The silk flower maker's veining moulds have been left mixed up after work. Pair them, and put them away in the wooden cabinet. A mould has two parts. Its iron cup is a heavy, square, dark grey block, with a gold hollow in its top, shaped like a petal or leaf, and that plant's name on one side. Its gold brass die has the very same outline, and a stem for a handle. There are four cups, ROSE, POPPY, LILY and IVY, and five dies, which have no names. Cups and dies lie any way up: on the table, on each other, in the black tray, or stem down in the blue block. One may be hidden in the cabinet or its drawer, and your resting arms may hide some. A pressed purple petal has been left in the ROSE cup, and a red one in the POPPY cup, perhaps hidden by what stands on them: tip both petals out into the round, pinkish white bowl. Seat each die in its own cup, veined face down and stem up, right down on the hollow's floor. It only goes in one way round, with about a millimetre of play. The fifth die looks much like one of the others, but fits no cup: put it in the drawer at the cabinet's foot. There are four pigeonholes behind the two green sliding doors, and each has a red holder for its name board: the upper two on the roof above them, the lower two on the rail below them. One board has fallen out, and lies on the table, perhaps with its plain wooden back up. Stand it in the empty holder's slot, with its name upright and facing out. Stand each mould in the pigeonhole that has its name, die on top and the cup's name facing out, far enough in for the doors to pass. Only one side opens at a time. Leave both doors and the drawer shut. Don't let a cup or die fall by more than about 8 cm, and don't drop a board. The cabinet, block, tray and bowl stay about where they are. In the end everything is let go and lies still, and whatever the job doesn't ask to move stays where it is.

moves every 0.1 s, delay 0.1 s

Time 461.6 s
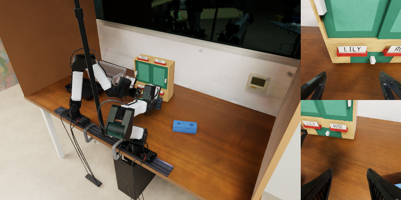C535 R507686515529550582594499467056 L472698570545534582588499452081

hold
hold
hold
hold
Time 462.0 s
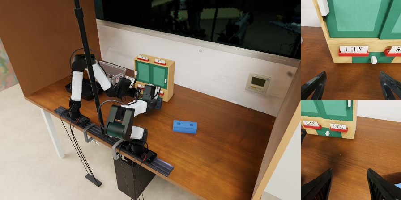C535 R507686515529550582594499467056 L472698570545534583588500452081

hold
hold
hold
hold
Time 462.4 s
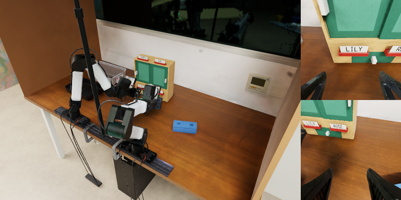C535 R507686515529550582594499467056 L472698570545534583588500452081

hold
hold
hold
hold
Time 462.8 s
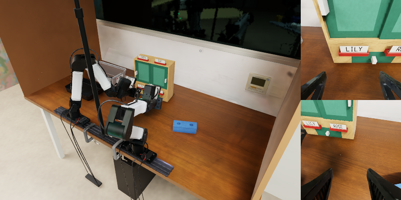C535 R507686515529550582594499467056 L472698570545534583588500452081

hold
